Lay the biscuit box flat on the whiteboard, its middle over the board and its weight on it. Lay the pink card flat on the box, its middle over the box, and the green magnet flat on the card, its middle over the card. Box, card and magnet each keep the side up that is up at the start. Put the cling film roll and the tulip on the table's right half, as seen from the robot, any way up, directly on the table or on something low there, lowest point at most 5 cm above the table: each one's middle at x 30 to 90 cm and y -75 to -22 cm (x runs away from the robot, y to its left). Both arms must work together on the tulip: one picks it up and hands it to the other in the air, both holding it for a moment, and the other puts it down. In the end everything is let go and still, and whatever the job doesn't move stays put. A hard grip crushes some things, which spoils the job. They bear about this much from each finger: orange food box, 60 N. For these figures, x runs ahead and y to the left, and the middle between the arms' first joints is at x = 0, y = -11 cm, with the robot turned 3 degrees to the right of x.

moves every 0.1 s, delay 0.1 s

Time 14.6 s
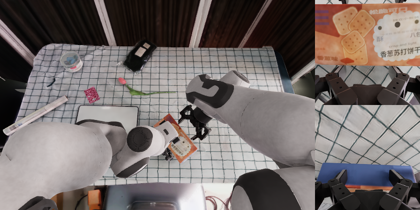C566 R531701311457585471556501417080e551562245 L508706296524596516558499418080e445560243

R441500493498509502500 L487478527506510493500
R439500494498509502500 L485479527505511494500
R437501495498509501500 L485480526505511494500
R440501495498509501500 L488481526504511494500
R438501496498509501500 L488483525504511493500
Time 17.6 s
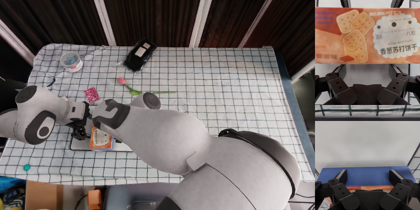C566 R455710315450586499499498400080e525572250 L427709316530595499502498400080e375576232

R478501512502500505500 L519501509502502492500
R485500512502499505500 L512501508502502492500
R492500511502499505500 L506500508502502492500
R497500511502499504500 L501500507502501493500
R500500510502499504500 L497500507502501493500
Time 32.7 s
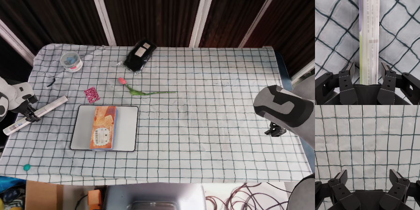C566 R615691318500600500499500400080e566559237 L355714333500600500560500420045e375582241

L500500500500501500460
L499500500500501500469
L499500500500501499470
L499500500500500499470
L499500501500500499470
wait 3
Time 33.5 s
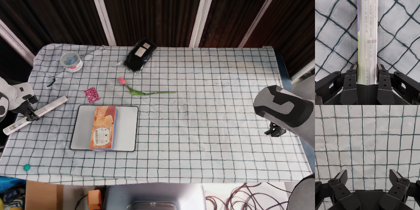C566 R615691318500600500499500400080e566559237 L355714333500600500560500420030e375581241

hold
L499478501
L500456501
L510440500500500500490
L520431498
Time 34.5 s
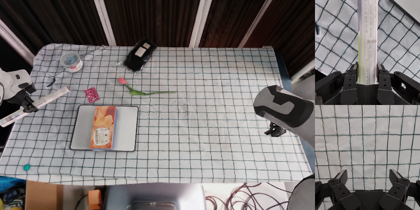C566 R615691317500600500499500400080e566559237 L367693335501600501556500417030e387568236

L551499491499499501490
L551498493
L551497494501498502490
L551497495501498502490
L550497494
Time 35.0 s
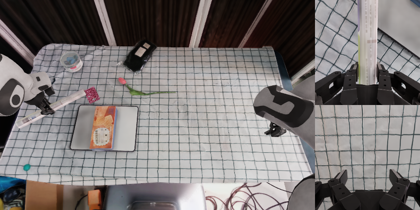C566 R615691317500600500499500400080e566559237 L385694333502600499553498415030e394564236

L550497494501498502490
L549497494
L550498495501498501490
L550498495
L549498495501498501490
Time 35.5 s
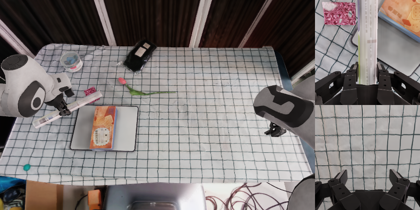C566 R615691317500600500499500400080e566559237 L404694332502600499551498414030e401561238

L549498495
L549498495502498502490
L549498495502498502490
L549498495501498502490
L550498495
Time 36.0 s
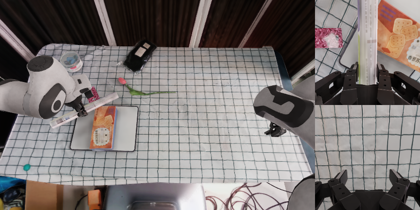C566 R615691317500600500499500400080e566559237 L422694331501600499548498412030e408560239

L549498496501498501490
L549499496
L549499496
L548499496502497501490
L549499496502498501490
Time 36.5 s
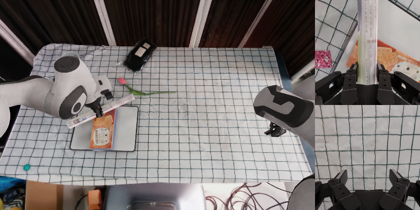C566 R615691317500600500499500400080e566559237 L440694330501600499546498411030e413560242

L549500497
L548500497501498501490
L548500499
L548500501501498501490
L547501503501499501490
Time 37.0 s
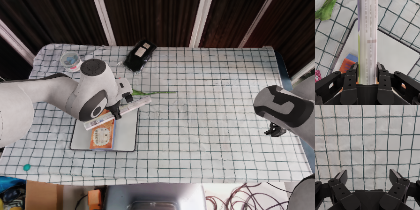C566 R615691317500600500499500400080e566559237 L459693328501600499545499411030e418560244

L547502503
L547504503
L546504502500499501490
L547505502
L547505503
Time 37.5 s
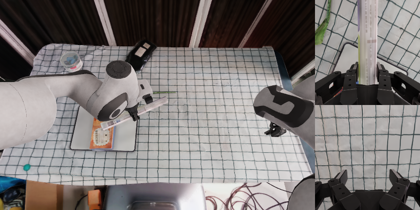C566 R615691317500600500499500400080e566559237 L477693327501600501542500409030e423561248

L547505503499499501490
L548505504
L548505504
L548505504499499501490
L548505504
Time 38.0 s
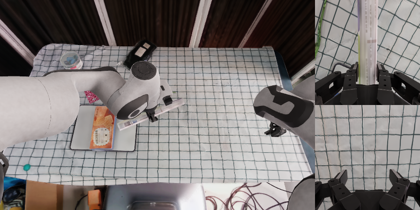C566 R615691317500600500499500400080e566559237 L497693326502600500540499408030e429565254

L549506504500499502490
L548506504
L549506504500499502490
L550506504
L549506505
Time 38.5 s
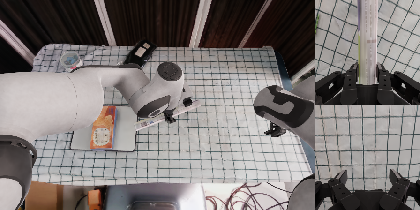C566 R615691317500600500499500400080e566559237 L513693325502600500538499407030e435569259

L550508505500498502490
L550509506500499502490
L548510506
L545519506
L542528506501498502490
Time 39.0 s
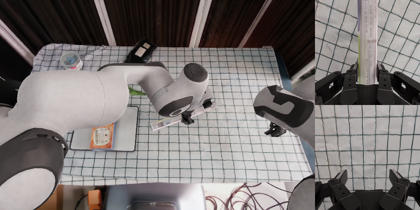C566 R615691317500600500499500400080e566559237 L530693325502600499535499406030e443575265

L531527506
L521533506
L512533507500497501490
L507531508501497501490
L506528508502497501490
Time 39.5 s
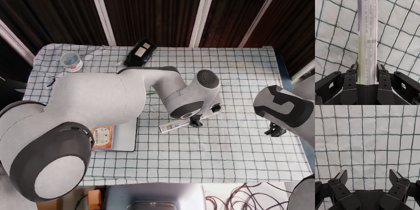C566 R615691317500600500499500400080e566559237 L539702324500600498534498406030e450582269

L507524507502497500490
L509520506503497500490
L509517506503497500490
L509513506503497500490
L509513505503497499490
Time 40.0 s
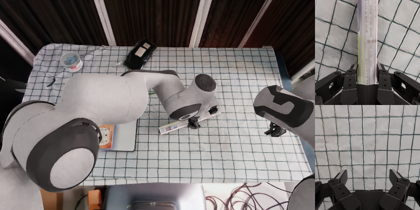C566 R615691317500600500499500400080e566559237 L538709325499600497534498406030e451587272

L509513505503497499490
L508514505503497499490
L507513505503497500490
L508510505503497500490
L508507505503497500490
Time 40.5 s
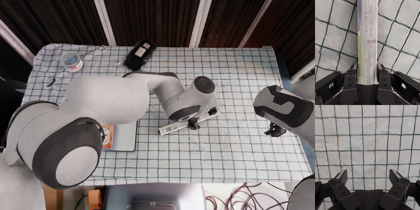C566 R615691317500600500499500400080e566559237 L538712325500600497534498406030e452588273

L508505505503497499490
L508505505503497499490
L507505505503497500490
L506505504
L505504502
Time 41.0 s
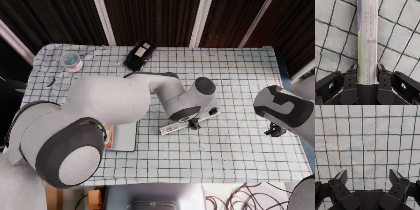C566 R615691317500600500499500400080e566559237 L539714326500600500536500407030e453589273

L503502502
L501502501
hold
hold
hold
L499501500499500499522
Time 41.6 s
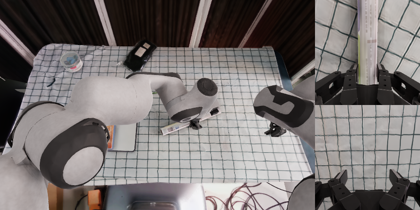C566 R615691317500600500499500400080e566559237 L540714326500600500537501407030e454590273

L499501500499500499522
L499501500499500499522
L499501499499500500515
L499498499499501500506
L500497499
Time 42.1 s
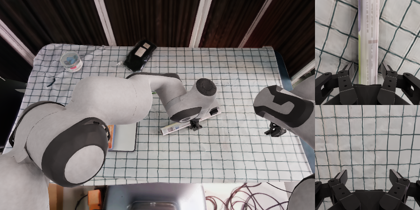C566 R615691317500600500499500400080e566559237 L540715326500600500538500407052e454590274

L500496499
L499497499
L499497498
L499497498
L499497498
L499498498
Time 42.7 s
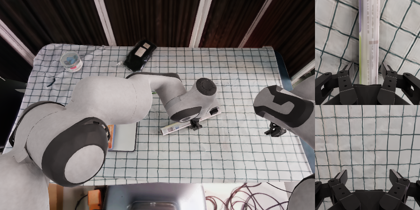C566 R615691317500600500499500400080e565559237 L541715327500600500537500407052e454590274

R488499506500500502500 L498484498
R475497512500500504500 L497470498
R464495517500500505500 L489462504500501501500
R457493520500501507500 L480459510
R455492522500502508500 L469467516500503501500
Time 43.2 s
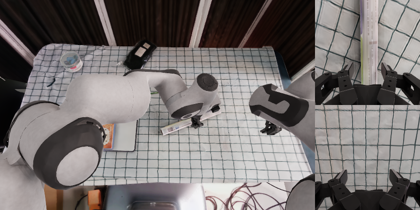C566 R609691320499600500502500400080e565558237 L541708328501600500536499407052e452588273

R455491522500502508500 L461478519499504501500
R455491523499502508500 L457489520499505501500
R455492523499503508500 L457496520499505501500
R455492523499503508500 L459498518499505501500
R455492523499503508500 L461498518499505501500
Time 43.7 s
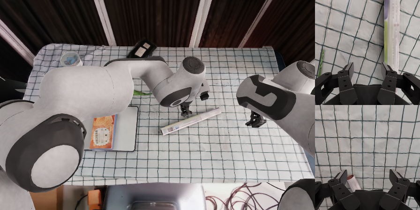C566 R592688328491600501502501400080e562558237 L526701340501600501530501405052e444583272

R456493523499502509500 L462497519499505501500
R456494523499502509500 L461497520499505501500
R456495524499502509500 L461496521499505501500
R456496525498503508500 L461496522499505501500
R455497525498503508500 L461496523499505501500
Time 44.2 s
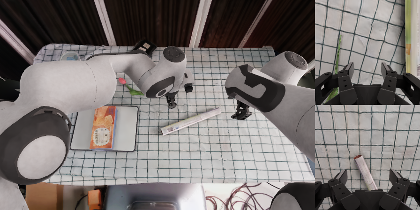C566 R579685333484599501502502400080e560558238 L513700348501600500524500403052e438583272

R455499526498502508500 L462496525499505501500
R457500525498502508500 L464497524499504501500
R462501524498502507500 L469498522499503501500
R467501521498502506500 L475499518499503501500
R477502517498502505500 L485500512
